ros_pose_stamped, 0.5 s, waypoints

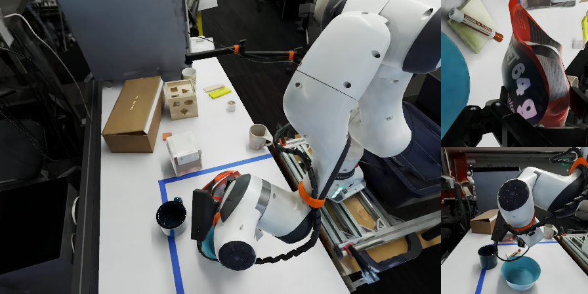R 396 2 182, -20 -73 -66, -25 -61 75, 70. Camera 529 366 871, -18 -62 -76, -96 28 0
pose: {position: {x: 0.3960, y: 0.0021, z: 0.1824}, orientation: {x: 0.897, y: -0.156, z: -0.038, w: 0.412}}
gripper: {position: 0.0698}

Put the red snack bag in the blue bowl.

pose: {position: {x: 0.4198, y: 0.1158, z: 0.1722}, orientation: {x: 0.936, y: -0.190, z: 0.113, w: 0.274}}
gripper: {position: 0.0697}
